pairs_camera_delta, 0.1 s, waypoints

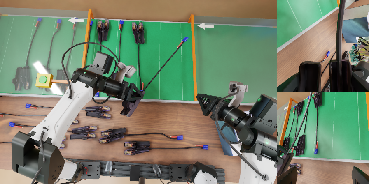R 234 21 617, -48 -50 72, 79 10 60, 65. L -7 12 697, 80 28 53, 52 12 -84, 56. Camera 858, 2 -25 -97

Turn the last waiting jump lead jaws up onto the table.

R: position x=+35 y=+20 z=-4 rotation rx=+0.6 ry=+10.7 rz=+1.5 grip=+1 | L: position x=+6 y=+12 z=+10 rotation rx=+6.6 ry=-1.3 rz=+9.8 grip=-15
